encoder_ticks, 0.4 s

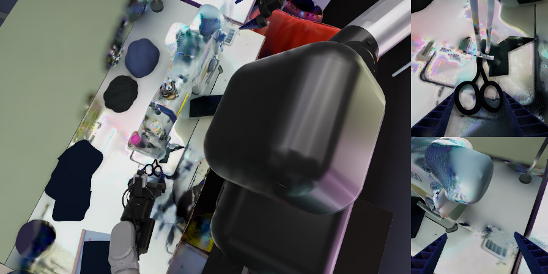R joints 65 -76 -37 -92 19 -50 -11, 246 -520 198, 71 38 -60, 49 -87 2, 103. L joints -42 66 -76 -94 -35 -18 11, 336 120 11, 23 -75 -62, -96 -28 -2, 73. Camera 133 57 899, 7 -16 -98, -92 -39 0
2783,1181,1632,1000,2266,1484,1926,103,1575,2798,1180,982,1652,1843,2174,73

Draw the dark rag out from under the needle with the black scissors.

2783,1181,1632,1000,2266,1484,1926,103,1614,2827,1148,859,1651,2004,2150,33
